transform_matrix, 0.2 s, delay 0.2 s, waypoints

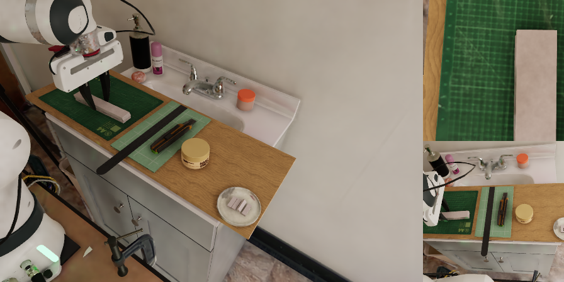R 357 166 47, 0 0 -100, 100 4 0, 42. Camera -36 -420 533, 63 34 -70, 53 -85 7
matrix: -0.041 0.999 0.003 0.357 0.999 0.041 0.003 0.166 0.003 0.003 -1.000 0.047; gripper: 0.042

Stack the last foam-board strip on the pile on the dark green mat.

matrix: -0.039 0.999 0.003 0.353 0.999 0.039 0.001 0.164 0.001 0.003 -1.000 0.086
